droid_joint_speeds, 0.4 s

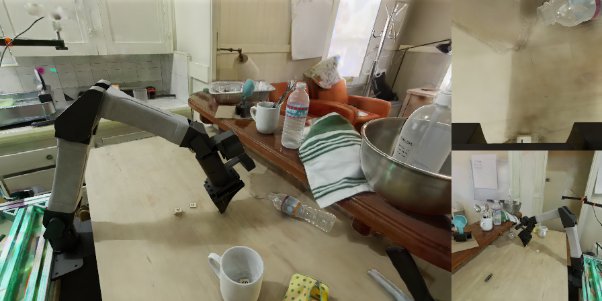R joints -19 112 85 -39 -4 -9, 405 -133 14, 42 -7 -91, -15 -99 0, 35. Camera 125 -590 488, 48 74 -47, 85 -53 3

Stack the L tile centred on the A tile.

[0.00, 0.00, 0.00, 0.00, -0.02, -0.01, 0.87]
